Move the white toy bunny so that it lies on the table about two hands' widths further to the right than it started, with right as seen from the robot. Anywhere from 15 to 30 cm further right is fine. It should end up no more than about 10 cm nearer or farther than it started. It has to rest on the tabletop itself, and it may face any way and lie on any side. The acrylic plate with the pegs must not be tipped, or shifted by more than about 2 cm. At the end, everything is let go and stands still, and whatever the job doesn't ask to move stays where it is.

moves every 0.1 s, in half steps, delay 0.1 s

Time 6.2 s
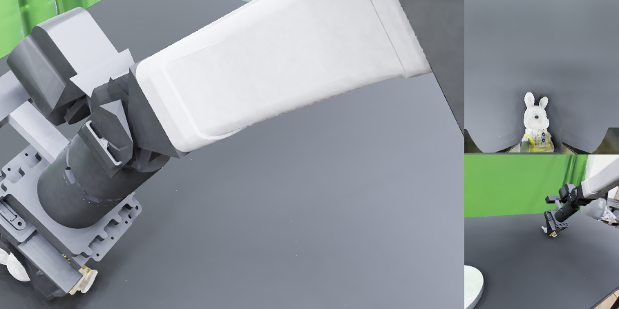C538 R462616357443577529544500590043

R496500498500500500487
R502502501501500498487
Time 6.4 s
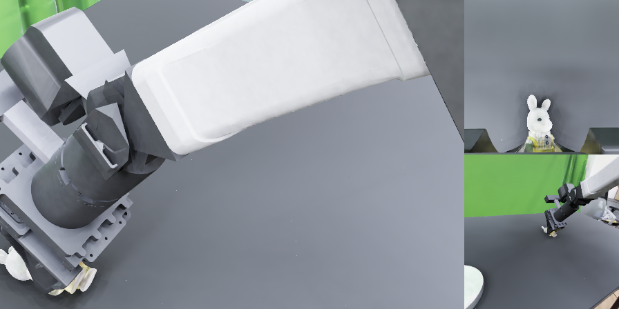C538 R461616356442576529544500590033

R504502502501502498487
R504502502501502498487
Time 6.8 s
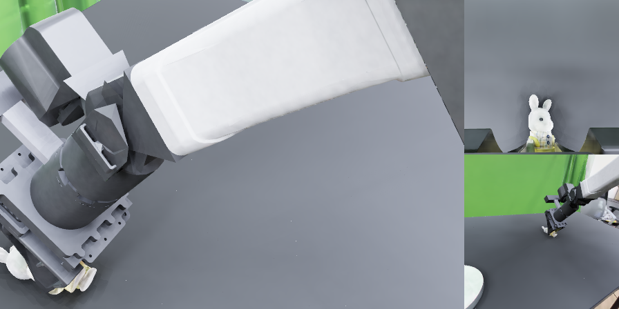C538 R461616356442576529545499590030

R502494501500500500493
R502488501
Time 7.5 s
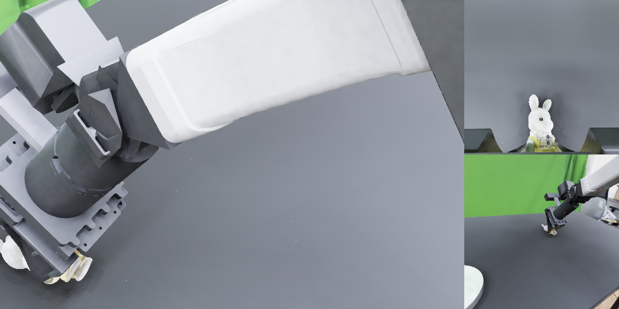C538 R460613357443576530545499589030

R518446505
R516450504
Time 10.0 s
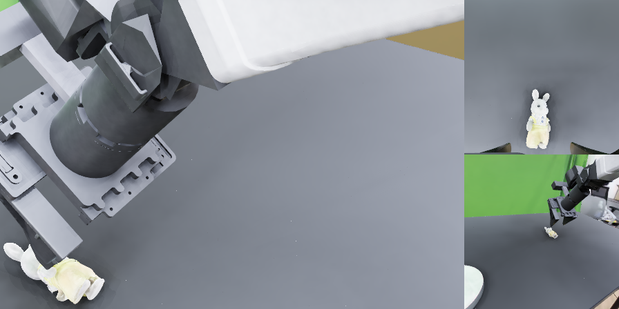C538 R470601352447578534555500584074

R510502485504520502500
R508502488504518502500
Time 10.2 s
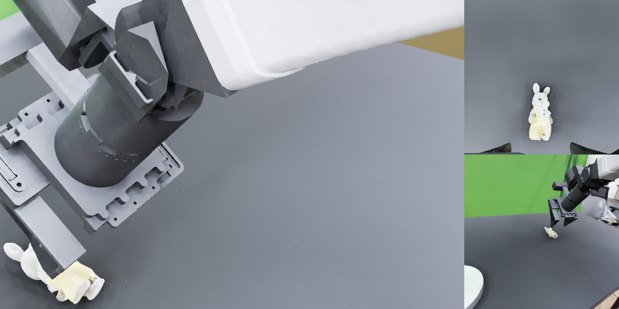C538 R471601350449578536558500582074

R509502487504516502500
R509504487504516502500
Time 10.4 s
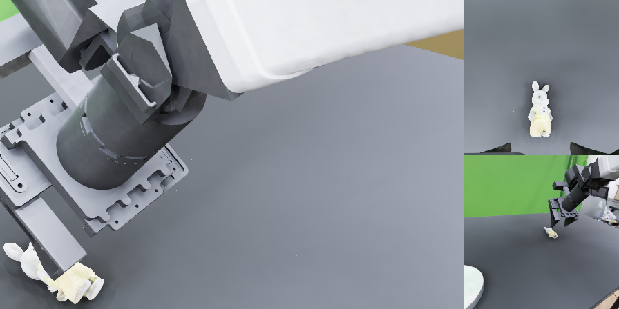C538 R472600349450578537560500580074

R509504487504514502500
R506504488504514502500
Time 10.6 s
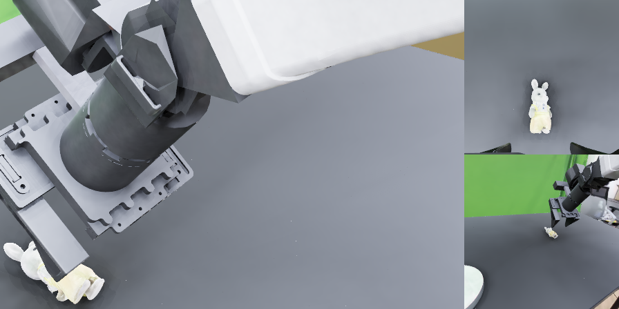C538 R473600348451578538562500578074

R503506490504512502500
R501506494504510502500
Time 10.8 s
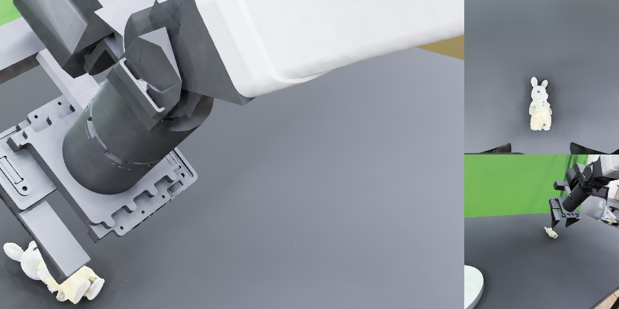C538 R473600348452578539563500578074

R500508496504508502500
R499508497504508500500
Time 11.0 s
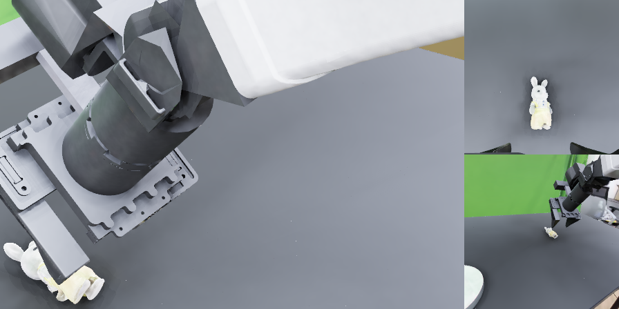C538 R473599348452578539564501577074

R499508497504506500500
R499508497504506500500
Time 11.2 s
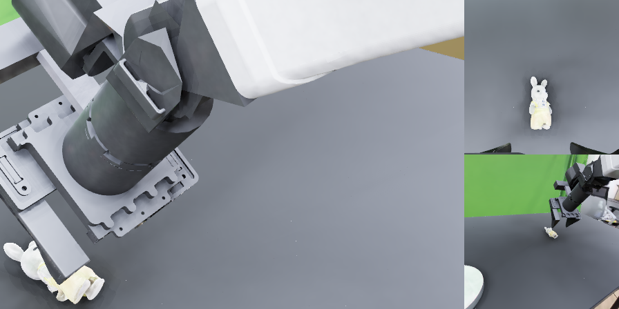C538 R474600348452578540564500577074

R500508496504504502500
hold
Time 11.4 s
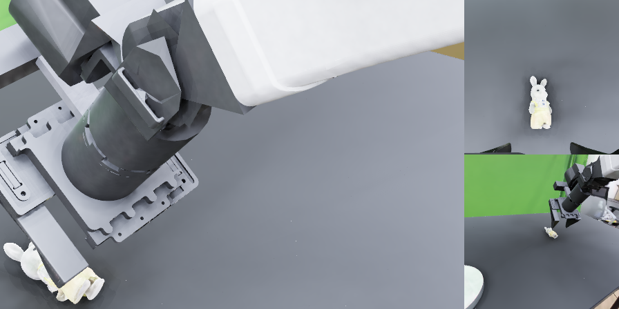C538 R474601347453578541565499576074

hold
R495494504
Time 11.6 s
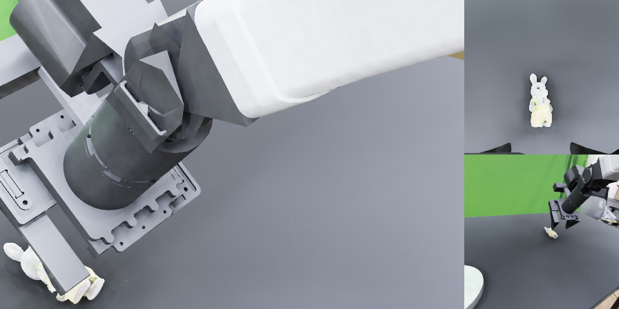C538 R474601347453578541566499576074

R496494503
hold
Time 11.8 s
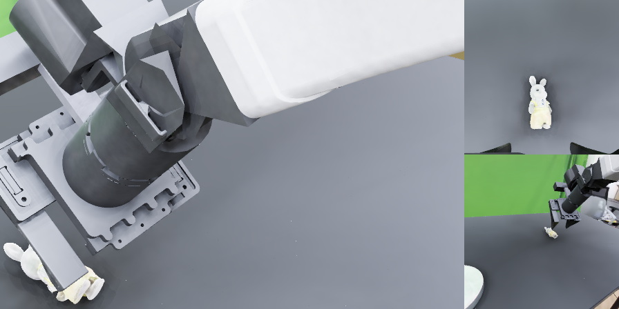C538 R474601347453577542566499575074

hold
hold
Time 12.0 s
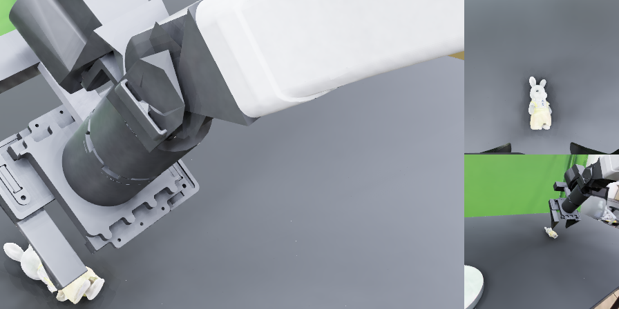C538 R473600347453577543566499575074

R490516506
R481532515500494500500
R469550525500492500500
R460568529498490499500
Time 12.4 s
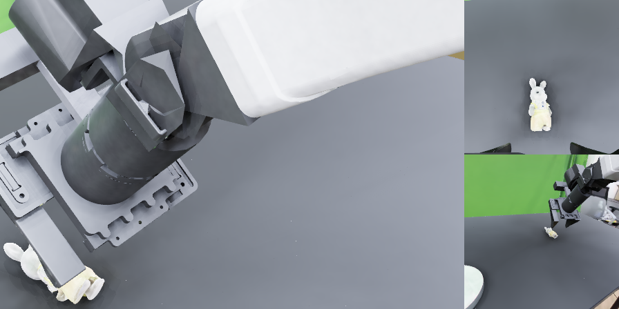C538 R472600348451576543566499575074

R466572527497488496500
R470568523497490496500
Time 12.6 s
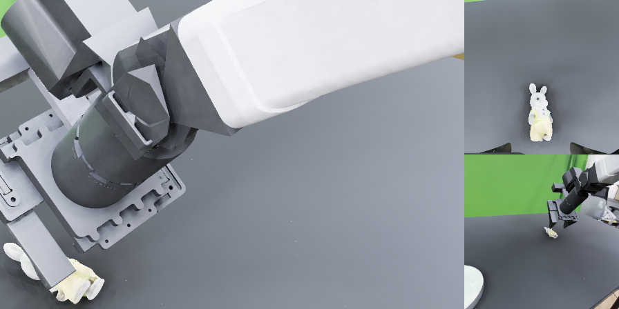C538 R470604350451576543565499576074

R473556522496490498500
R469546525498490499500
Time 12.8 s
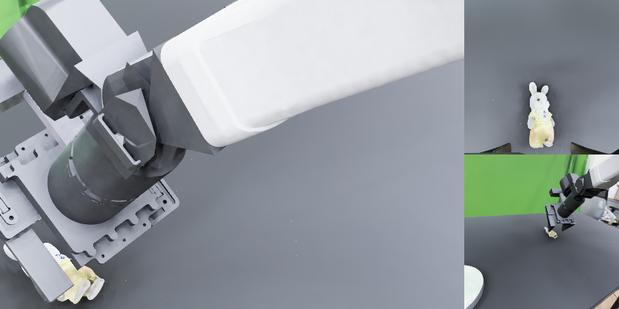C538 R469608351452577542564498576074

R474542520498492499500
R478542516498492499500
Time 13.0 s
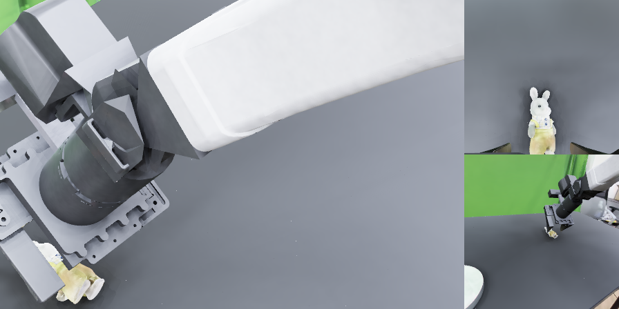C538 R466609352451576542564498577074

R484544514496494498500
R485546515496494498500
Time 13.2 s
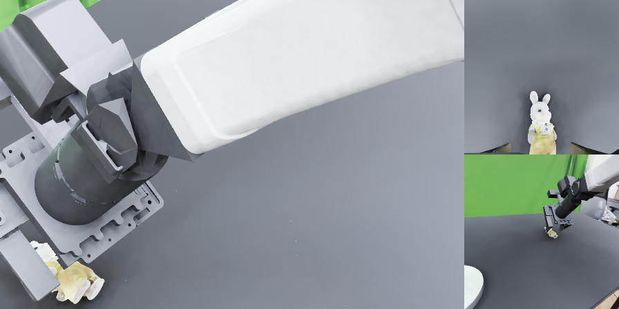C538 R466610353451576543564498577074

R484548514496494498500
R485546512496494498500
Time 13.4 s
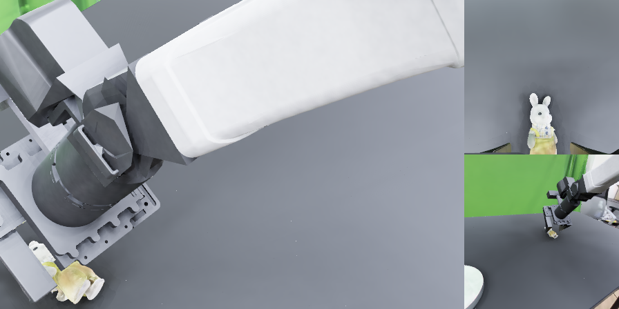C538 R465611354451576543564498577074

R485546512495494497500
R490540511495494497500
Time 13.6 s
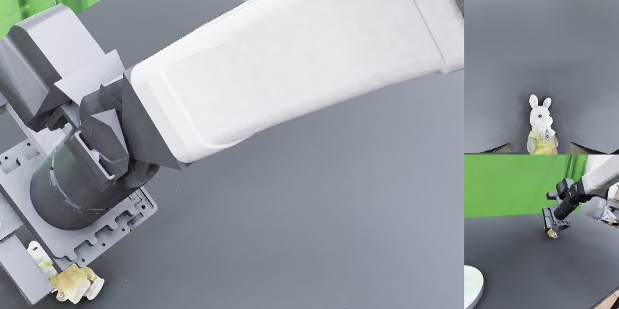C538 R464612354451576543564498577074

R492536507495494497500
R495536504495494497493
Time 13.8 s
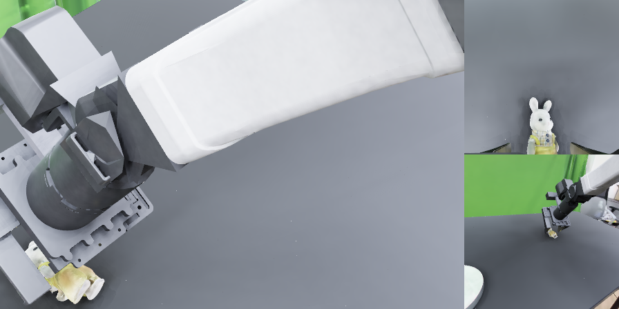C538 R463612355450576543563498577074

R495536504495494497493
R495536504495494497487
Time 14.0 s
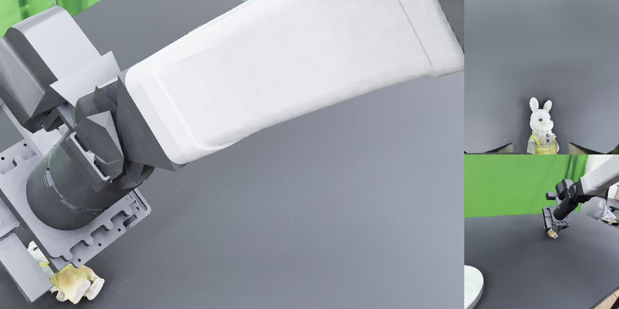C538 R463612355450576543563498577064

R495536504495494497487
R497532501496494495487
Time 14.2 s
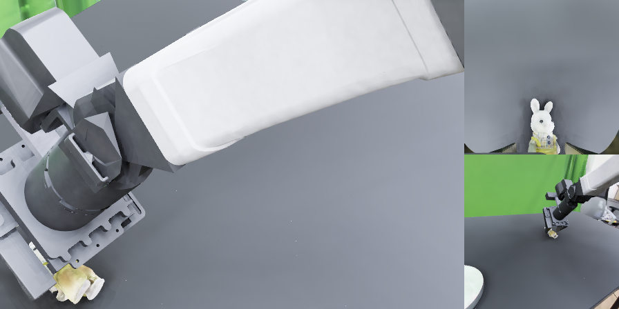C538 R463613355450576542563499578054

R502522501497496496487
R502508501498498499487
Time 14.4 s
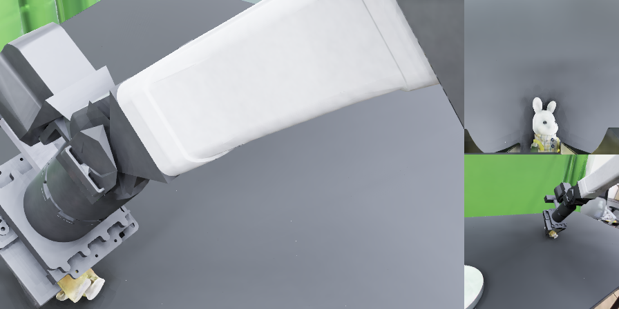C538 R462616355450577540561498579035

R503504499497500501487
R503504499498500499493
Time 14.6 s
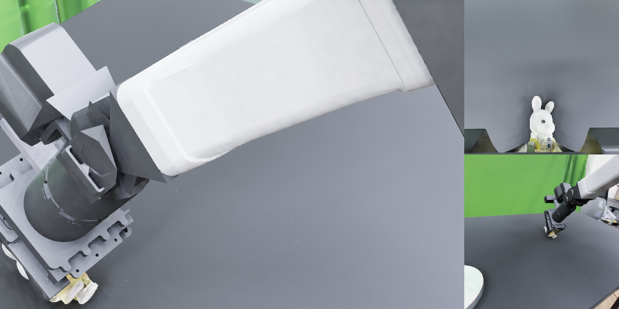C538 R462616355449577539561499580032

R504504500498502499487
R504504500499502497493
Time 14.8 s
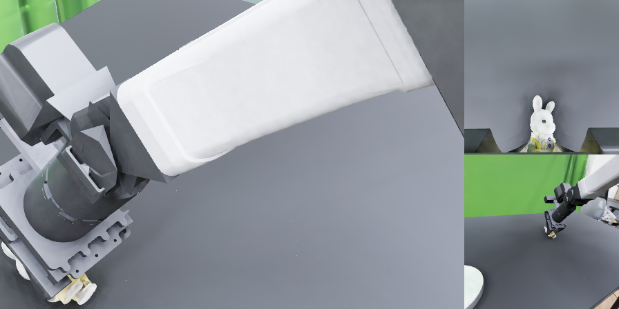C538 R462616355449577539560499580031

R504504500501502498493
R504504500501502498493
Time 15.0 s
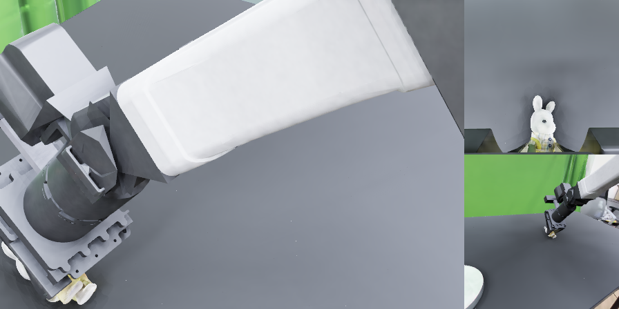C538 R462616355449577539560499580030

R504504500
R504504500
R504504500
R504504500
R503504499
R503504499
R503504499
R503504499
R503502499
R503504499
R503504499
R503502499
R503496499
R504488500
R505470503
R507454504
R509442509
R511430513
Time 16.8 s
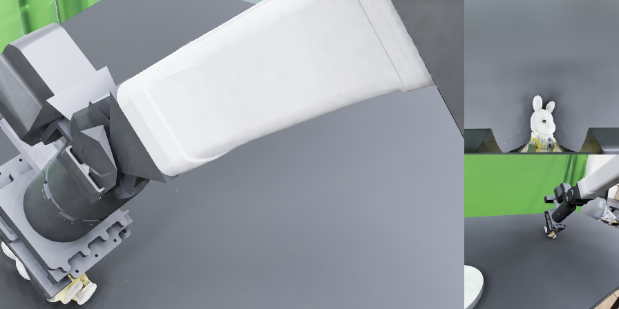C538 R462616354450577539560499580030

R512426515
R509424518
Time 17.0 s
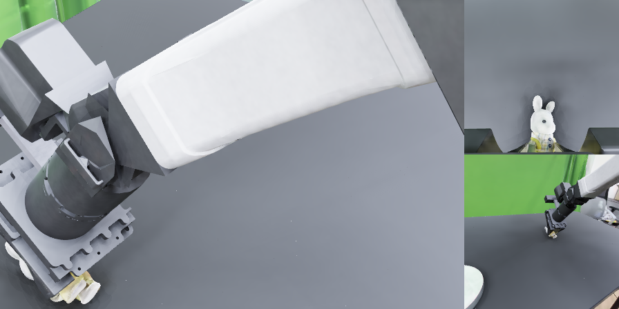C538 R463616355451579538561499579030

R501426516503498506490
R495426513505498507490
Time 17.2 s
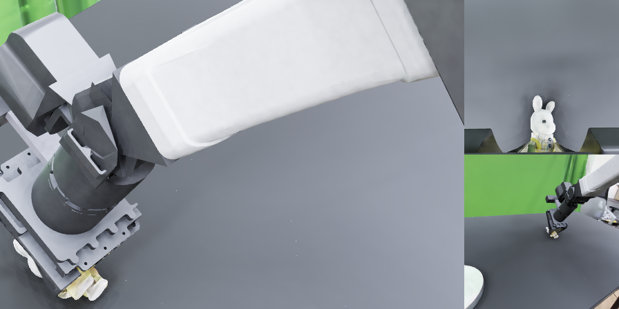C538 R465616355453580538562499579030

R492426512505496507490
R490428511507496508490
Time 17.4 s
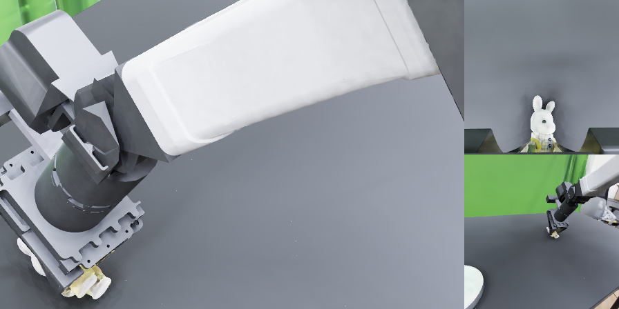C538 R465616355453580538562499579030

R490428511507496508490
R487428511506496510490
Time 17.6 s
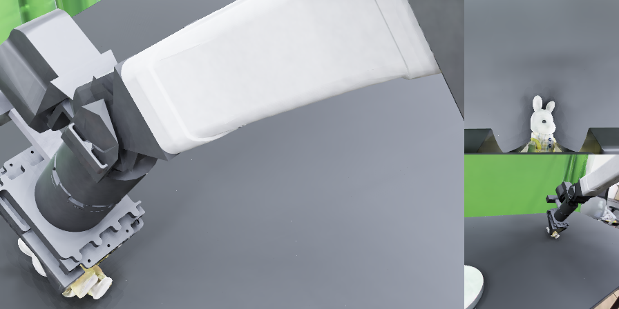C538 R466615355454581537562499579030

R487430511506498510490
R487442511506498510490
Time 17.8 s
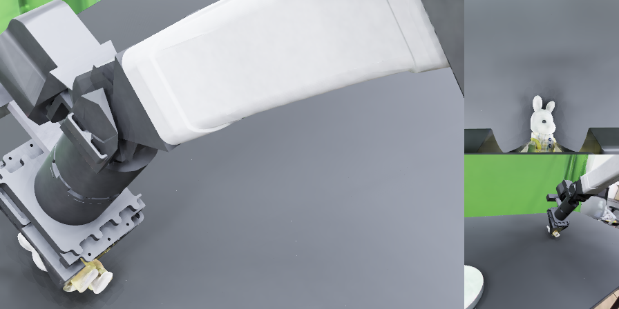C538 R465613356453580538562499579030

R491468504503498506490
R497498496
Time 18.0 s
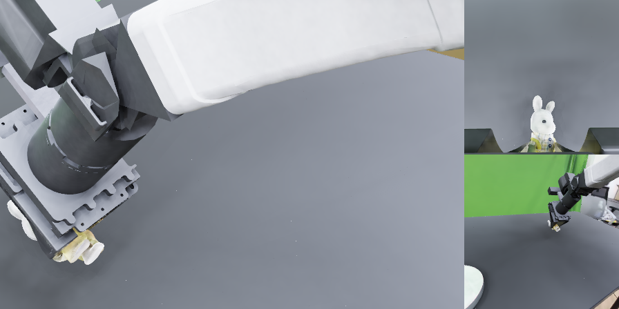C538 R464604358450576541562498579030

R502518492
R502522492
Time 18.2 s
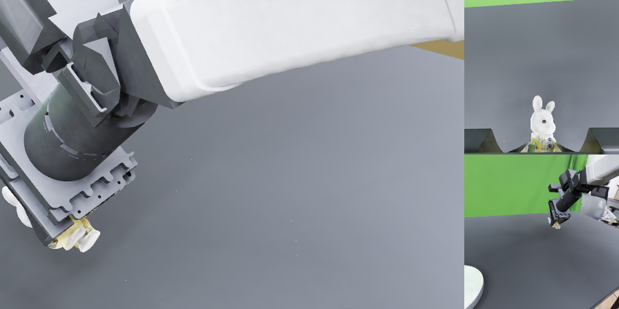C538 R464604358449576541561498579030

R504522493
R503520495
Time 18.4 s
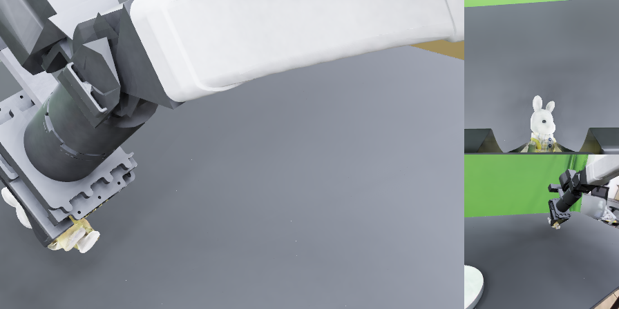C538 R464604358449576541561499579030

R503520495
R505520496
